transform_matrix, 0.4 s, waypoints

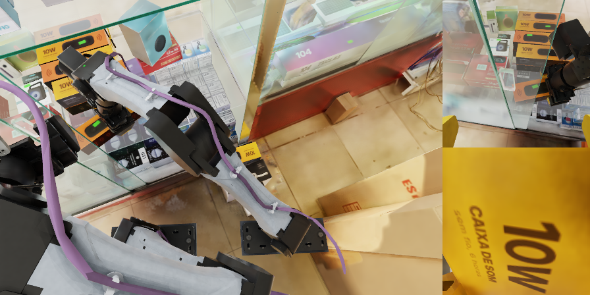R 331 285 513, 8 28 -96, -74 -63 -24, 61. L 146 290 797, 73 42 -54, 48 -88 -2, 93. Camera -1 -1 1137, 35 -2 -94, -4 -100 1
right matrix: 0.668 -0.740 0.076 0.331 -0.726 -0.627 0.283 0.285 -0.162 -0.244 -0.956 0.513; gripper: 0.061
left matrix: 0.482 0.479 0.734 0.146 0.240 -0.878 0.415 0.290 0.843 -0.024 -0.538 0.797; gripper: 0.093

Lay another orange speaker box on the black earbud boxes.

right matrix: 0.676 -0.727 0.120 0.335 -0.718 -0.613 0.329 0.290 -0.166 -0.309 -0.937 0.543; gripper: 0.021
left matrix: 0.482 0.479 0.733 0.146 0.240 -0.877 0.416 0.291 0.843 -0.024 -0.538 0.797
